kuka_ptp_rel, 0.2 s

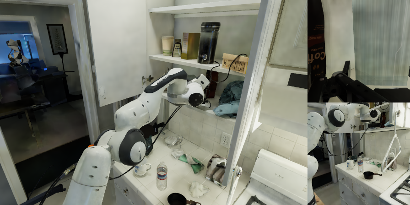R joints 19 37 -25 -54 102 146 -86, 904 127 588, 84 54 0, -54 84 0, 88. Camera -82 -394 895, 70 59 -39, 64 -77 0

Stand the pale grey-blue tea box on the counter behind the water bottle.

PTP_REL {A1 0.03, A2 0.02, A3 -0.14, A4 0.02, A5 0.05, A6 -0.06, A7 0.05}
GRIP(88.6)
